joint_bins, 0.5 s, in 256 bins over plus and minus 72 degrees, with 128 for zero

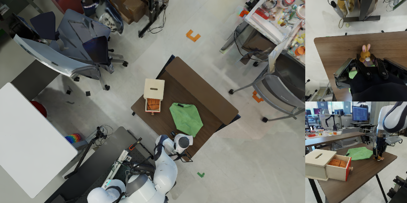R joints -13 42 8 -117 -14 159 5, 571 -41 29, -1 0 -100, 0 100 0, 50. Camera 511 167 1517, 8 9 -99, 73 -68 0

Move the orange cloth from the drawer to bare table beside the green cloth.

128 128 128 128 128 128 128 145
